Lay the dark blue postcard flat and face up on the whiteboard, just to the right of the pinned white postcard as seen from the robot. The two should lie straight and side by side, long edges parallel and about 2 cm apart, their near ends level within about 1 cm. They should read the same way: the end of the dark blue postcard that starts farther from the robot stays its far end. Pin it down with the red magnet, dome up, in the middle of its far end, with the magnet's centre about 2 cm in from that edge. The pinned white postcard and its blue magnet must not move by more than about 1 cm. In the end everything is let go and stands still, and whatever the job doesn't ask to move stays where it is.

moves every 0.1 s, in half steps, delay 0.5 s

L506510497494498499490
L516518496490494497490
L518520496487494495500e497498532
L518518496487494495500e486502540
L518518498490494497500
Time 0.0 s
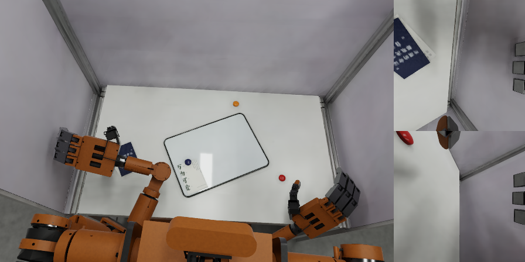C565 R621781320508564577400501510114e618774215 L408753360503584554414530458121e438770262

L512510499494498499500
L512510497494498497500e487500529
L516518496489494495500e484500542
L516518498489494495500
L518518496488494497500
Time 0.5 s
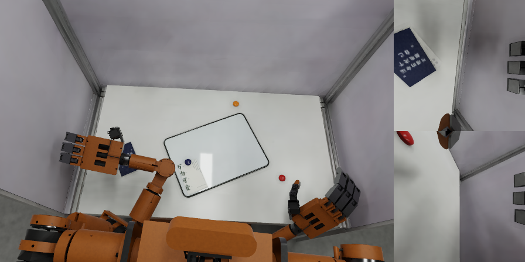C565 R621781320508564577400501510114e618774215 L410758359503589546418528451112e438769267

L518520496488494497500e499492534
L512510499494498497500e480498536
L512510499494498497494
L516516496490494497494
L518520496487494495500e501488532
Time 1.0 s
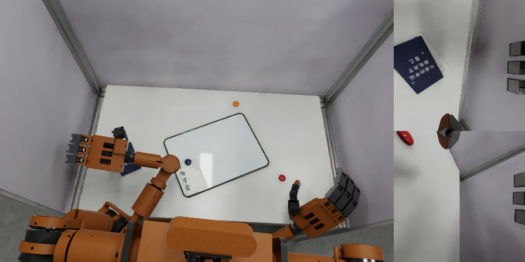C565 R621781320508564577400501510114e618774215 L413763358504593537421526444112e438768274

L518520496487494495500e494490537
L518522496488494497500
L512510499494498499500
L512510499494498497500
L516516498489494495500e504488524
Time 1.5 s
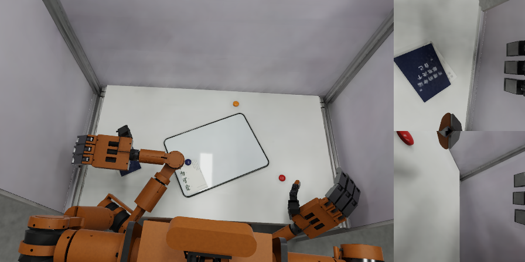C565 R621781320508564577400501510114e618774215 L417768357505596528425522438105e439766280

L518520496487494495500e505486528
L518520496488494497500
L518520496488494497500
L512510499494498497500
L512510499494498497494
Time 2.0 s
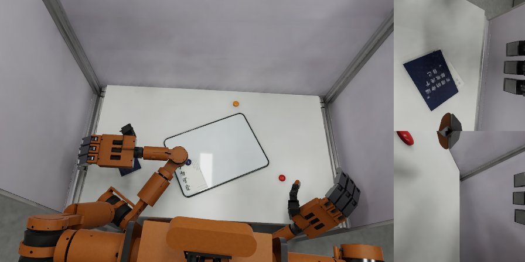C565 R621781320508564577400501510114e618774215 L420773356507598519429518432105e440764285

L516516496490496497494
L518518496490496497500e508484521
L516516498492496497500e504486522
L512514499492496497500
L512512499492496497500
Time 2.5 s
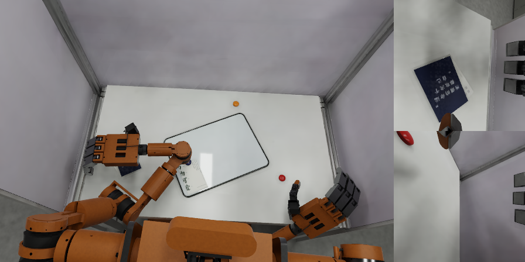C565 R621781320508564577400501510114e618774215 L423779355510599509433513427101e443760290

L510508499494498499500
L510506499496498498500
L510508499496498498500
L510508499494498499500
L510506499496498498500
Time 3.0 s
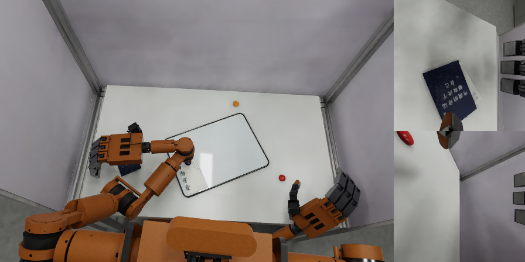C565 R621781320508564577400501510114e618774215 L426783354512599501437508423099e446757294

L508504499496498498500
L508506499e497492512
L508504501498500498500e495494513
L506502501
L506502501498500500500
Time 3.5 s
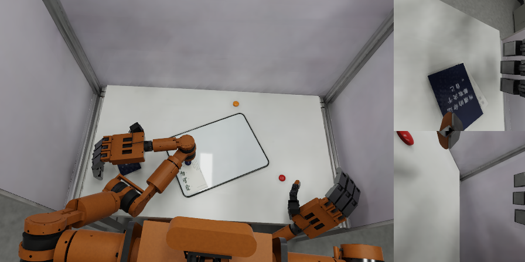C565 R621781320508564577400501510114e618774215 L428786354514599496439505421099e448754296

L506504499496500498500
L504502500
L504502502498500500500
L506500501
L506500501498500500500
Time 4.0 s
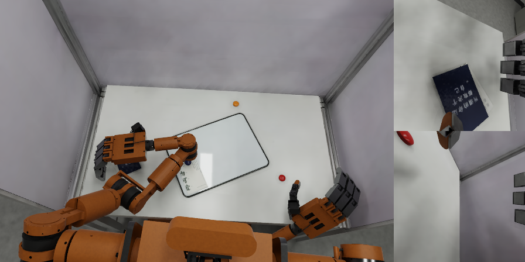C565 R621781320508564577400501510114e618774215 L429788353515599493440503420099e449752298

L504502502
L504502502500500498500
L506502499498500498500
L506500499
L506500501498500500500
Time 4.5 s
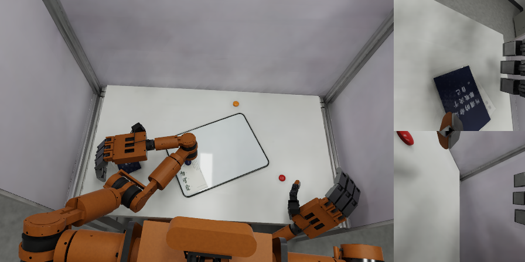C565 R621781320508564577400501510114e618774215 L430789353516598490442501419099e450750299

L504502502e497492512
L504500502e495496511
L504498502
hold
hold
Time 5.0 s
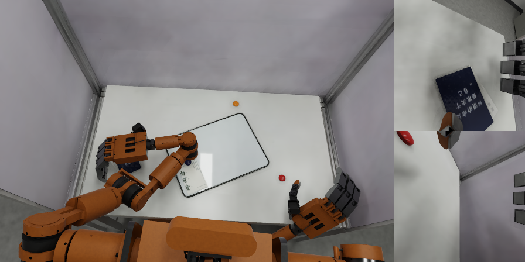C565 R621781320508564577400501510114e618774215 L430790353516598488442500418099e451749299

hold
L502504502500500498500
L500510500
L498512500502498498500
L498512502
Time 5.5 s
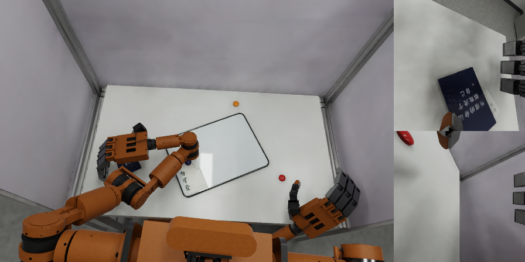C565 R621781320508564577400501510114e618774215 L431791353517598487442500418099e450748301

L500510500500500498500
L500508500
L500508500
L500506500502500498500
L500506500
L500506500
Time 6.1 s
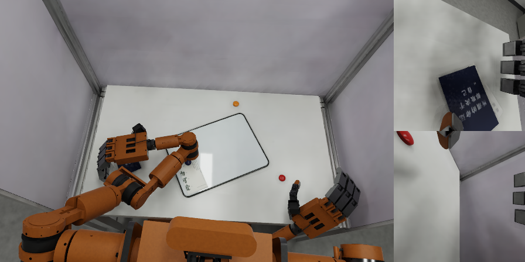C565 R621781320508564577400501510114e618774215 L431793353518598489443501418099e451748301

L500504500
L500504500
L500506500500500498500
L500506502
L500504502
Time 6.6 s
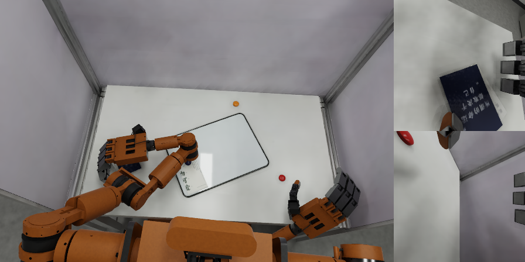C565 R621781320508564577400501510114e618774215 L431795353520597489443503418099e450749300

L500504500e490504505
L500504500e488504505
L500504500502500498500
L500504500
L500504500
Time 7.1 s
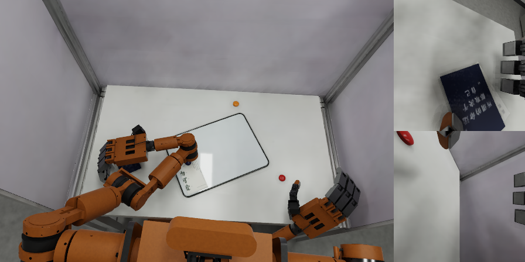C565 R621781320508564577400501510114e618774215 L431796353521597489443503418099e450749300

hold
hold
hold
hold
hold
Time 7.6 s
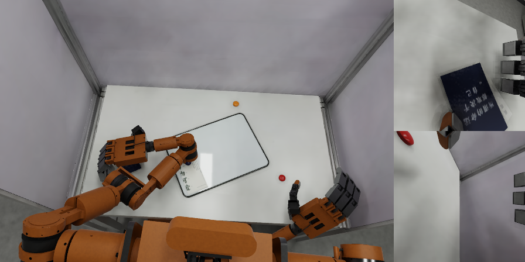C565 R621781320508564577400501510114e618774215 L431798353522597490443504418099e449750301

L498502500
L496504500
L494502499
L496502498498502500500
L498504500
L498504500502500498500
L500504500
L500504500
L500504502
L502504502
